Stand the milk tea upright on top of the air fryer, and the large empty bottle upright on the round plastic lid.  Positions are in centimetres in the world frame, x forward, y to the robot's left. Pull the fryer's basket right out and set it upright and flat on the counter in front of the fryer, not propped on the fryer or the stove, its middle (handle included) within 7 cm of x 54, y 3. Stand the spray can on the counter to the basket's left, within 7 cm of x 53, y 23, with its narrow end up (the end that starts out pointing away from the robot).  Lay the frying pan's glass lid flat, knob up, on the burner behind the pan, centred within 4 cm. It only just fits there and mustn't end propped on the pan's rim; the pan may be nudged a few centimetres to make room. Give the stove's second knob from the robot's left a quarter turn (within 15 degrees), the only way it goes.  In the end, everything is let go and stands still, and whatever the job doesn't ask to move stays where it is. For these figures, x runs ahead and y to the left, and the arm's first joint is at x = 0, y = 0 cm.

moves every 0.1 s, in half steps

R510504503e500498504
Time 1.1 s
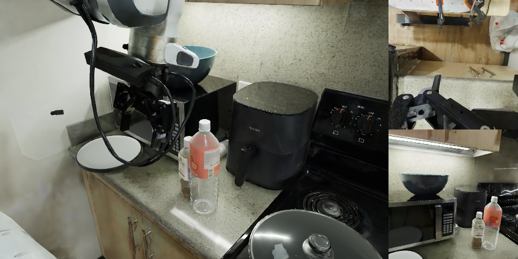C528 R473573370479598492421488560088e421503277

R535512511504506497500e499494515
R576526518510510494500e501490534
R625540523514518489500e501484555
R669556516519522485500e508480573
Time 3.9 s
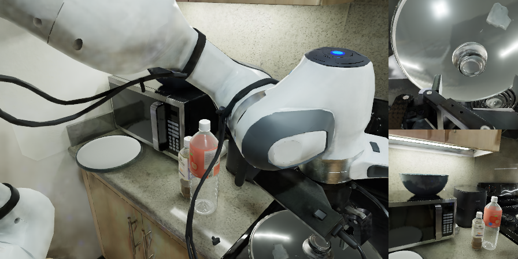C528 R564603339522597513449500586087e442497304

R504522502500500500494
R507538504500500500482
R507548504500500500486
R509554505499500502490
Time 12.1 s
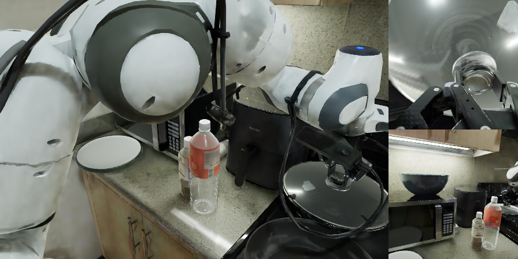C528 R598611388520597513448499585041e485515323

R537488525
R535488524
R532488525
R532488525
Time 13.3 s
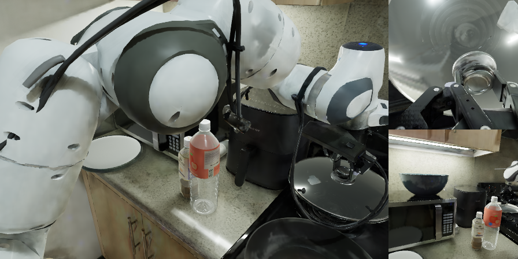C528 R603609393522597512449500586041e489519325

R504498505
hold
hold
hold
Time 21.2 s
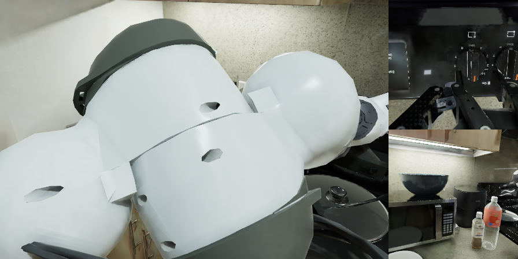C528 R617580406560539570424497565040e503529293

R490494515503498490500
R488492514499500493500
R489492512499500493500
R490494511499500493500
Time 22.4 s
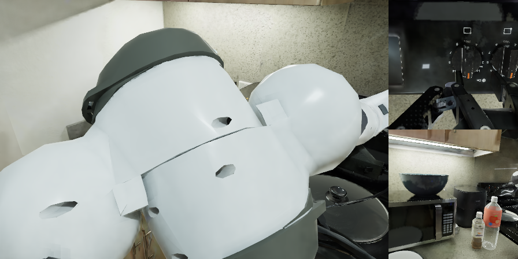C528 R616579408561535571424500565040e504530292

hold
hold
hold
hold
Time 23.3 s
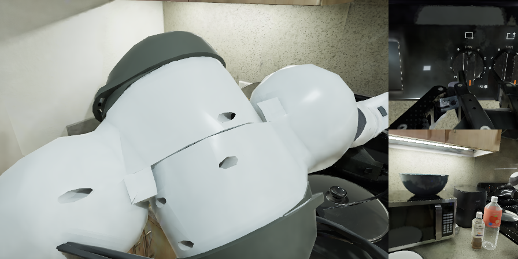C528 R618582410561536570425501566034e505531296

R533508532
R530510529
R527510523
R525512522
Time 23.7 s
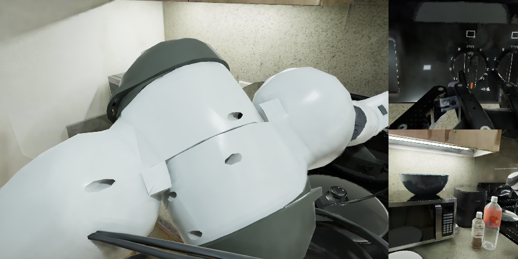C528 R620582413562536570425501566034e507533299

R523512521
R524514523
R522514523
R520512519
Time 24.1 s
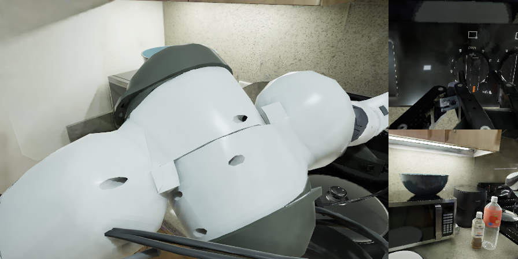C528 R622583415562536570425501566034e508534301

R517510515
R513508514
R511508510
R511508510
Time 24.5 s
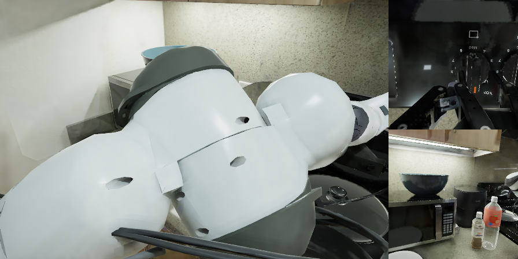C528 R623583415562536570425501566034e508535301

R508510511
R509508509
R506506505
R504504505
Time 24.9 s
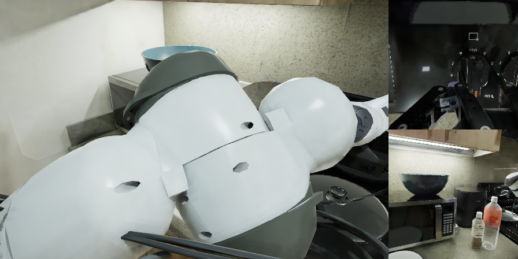C528 R624584416560536571424499565034e509536302

hold
hold
hold
hold
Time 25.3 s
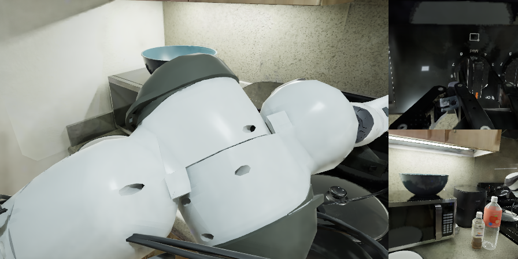C528 R624585417560536571424500565034e509537302

hold
hold
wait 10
R498498499500502500466
R500500500500502500466
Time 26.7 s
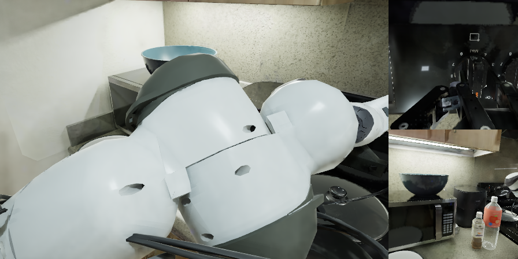C528 R624585417560536571424500565025e509537302

R500500500500502500470
R500500500500502500480
R501500498500502500486
R501500498500502500486
R501500498490496488486
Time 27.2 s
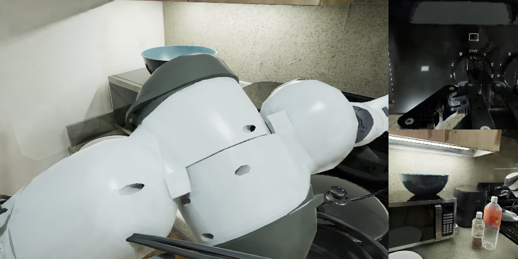C528 R624585417560536571424501564014e509537302

R501500498480490477490
R501500498461478453490
R501500498444468433490
R500500500428460416490
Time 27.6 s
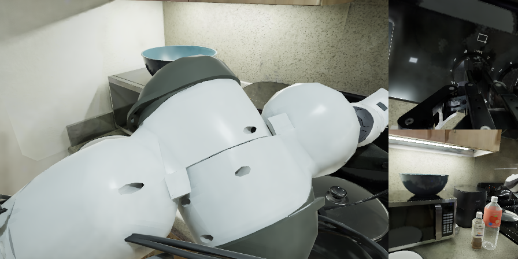C528 R624585417560536571420530552014e509537302

R500500500418454405490
R500500500416452401490
R500500500416452401490
R498500499423456409490
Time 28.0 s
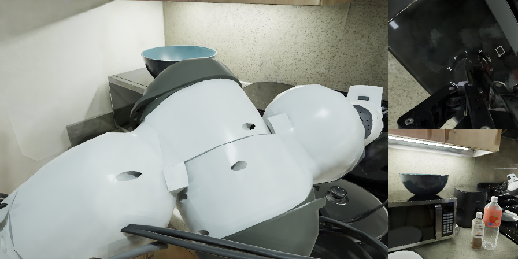C528 R624585417560536571440580511014e509538302

R497500501430460417490
R497500501442468433490
R497502501452474444490
R497502501469482464490
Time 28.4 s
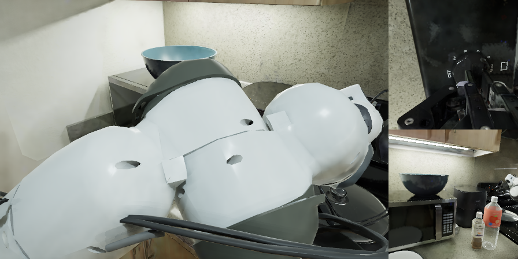C528 R624584417561536571471593478014e509537303

R497502501481490479490
R497502501492496489490
R497502501494498495490
hold
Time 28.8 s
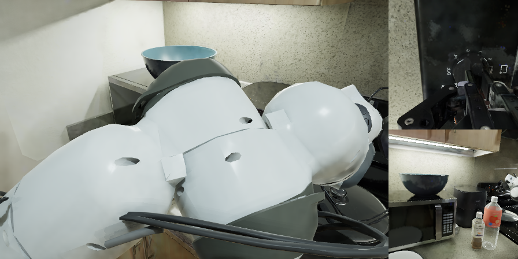C528 R624584417561536571476593473014e509537303

hold
hold
hold
hold
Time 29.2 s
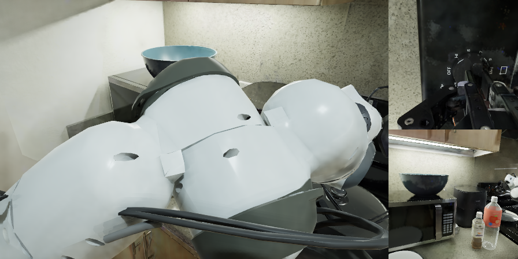C528 R624584417561536571479593470014e509537304

hold
hold
hold
hold
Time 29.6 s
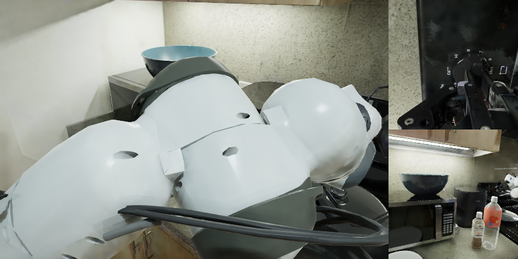C528 R624584417561536570478593471014e509537304

hold
R495502497502500501526
R493500496502498501526
R480492481500498500525
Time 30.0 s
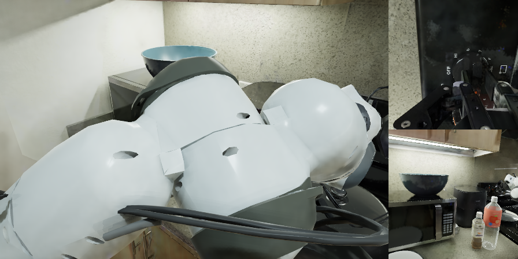C528 R624585417561537571477593471029e509536304

R470484467501500498516
R456468446501500498513
R443454435500500500507
R438452433500498500505
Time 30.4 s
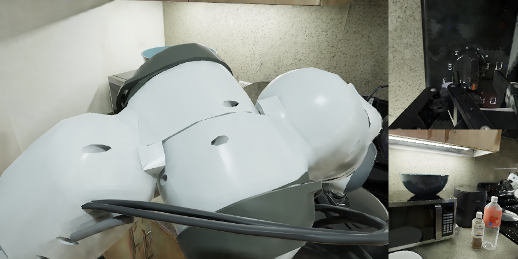C528 R620581411561536570478593472047e505532299

R426442424500498500509
R419436421500498500509
R425442431500498500510
R435450442
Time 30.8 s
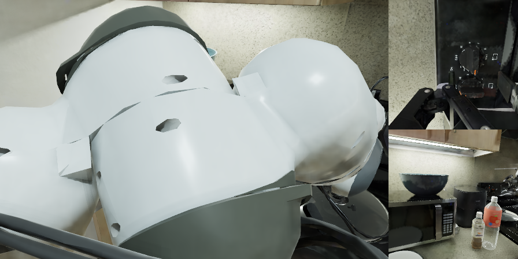C528 R612573400561536571477593473058e498524290

R455468466
R470480485
R481484497
R488480501
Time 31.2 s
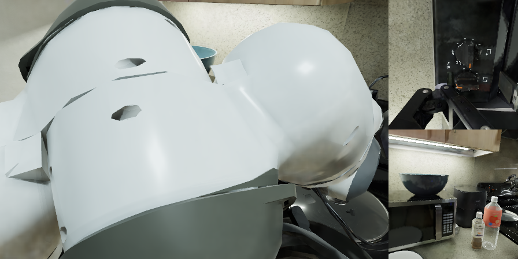C528 R608573397560537571477593472060e495521286

R493476501
R495474497
R497478496
R497486496
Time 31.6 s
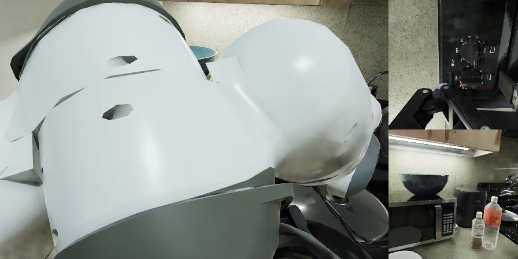C528 R607570397560536571477593472060e494521286

R499494497
hold
hold
hold
R502504501497502501500e497498505
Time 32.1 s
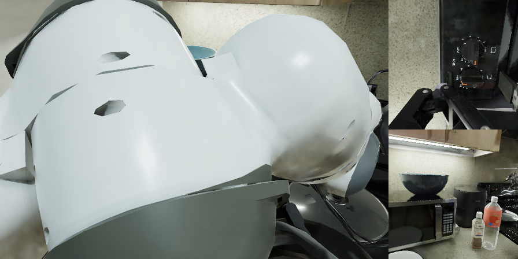C528 R607569397561536571478593472060e493520285

R500510504496504507500e494490512
R497518510492510516500e483480525
R490524515489516526500e472466542
R484526519488524537500e457454559
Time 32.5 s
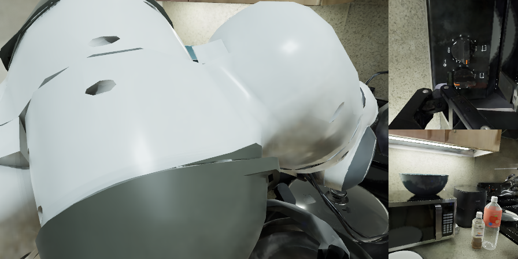C528 R606573398559544567469590469060e491518288

R478524518485532542500e440442573
R464522513484540548500e423434584
R447518507485548551500e404430592
R432510497484556553500e386430597
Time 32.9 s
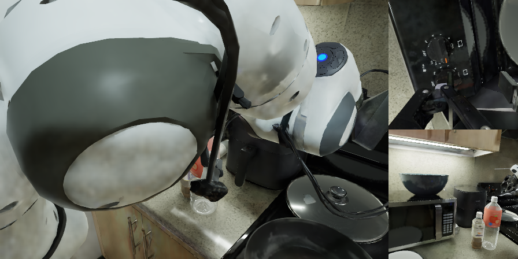C528 R600579401556564553441575471060e482510298

R413498490487562552500e370432598
R393486486490566551500e354440594
R370474486493570550500e341448588
R347464487495572549500e330460578
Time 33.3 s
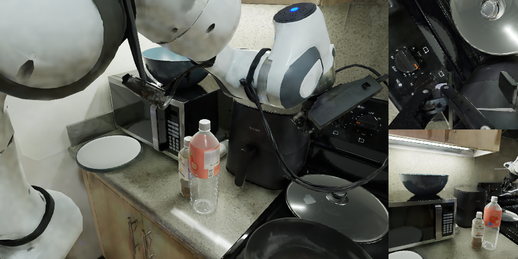C528 R585579401547582532415552490060e464502310

R327454493500572545500e324472563
R309448500503568542500e324484550
R299452503506564541500e325496539
R293454509507560539500e334506526
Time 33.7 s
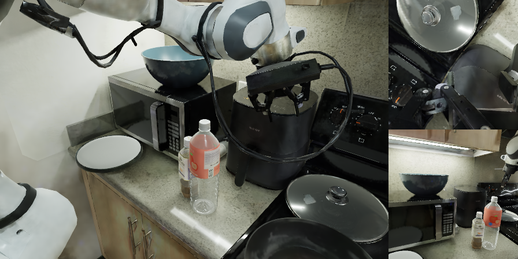C528 R556572402534592518407530521060e440499318

R294454512510554539500e344516515
R300456518511546535500e359522504
R313460519511538530500e377524496
R332466518511530528500e395526489
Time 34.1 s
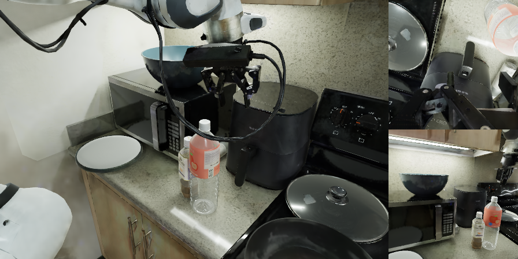C528 R525565405520597515411512545060e419502320

R357472517510524525500e417524487
R389478515510516521500e438520489
R427486512509510513500e462512490
R461492510506504510500e486504493
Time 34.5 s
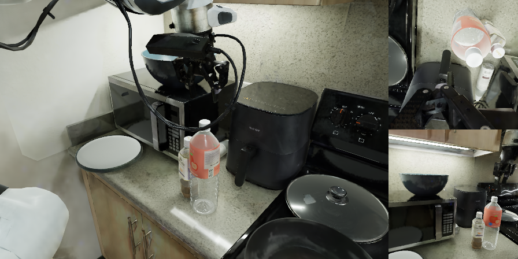C528 R509562406514598516416504554060e408506319

R485498508505502507500
R495500509505498507500
R499500511506498505500
R498498513506496505500
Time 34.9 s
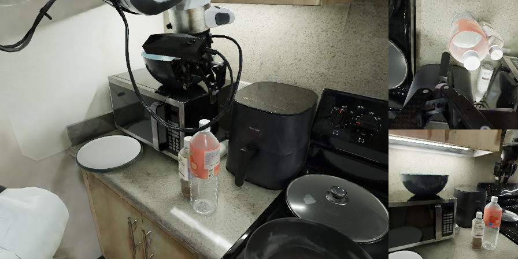C528 R508562406514598516417503555060e406506319

R497496514506496505500
R497496514504496505500
R499498511503496504500
R500498509
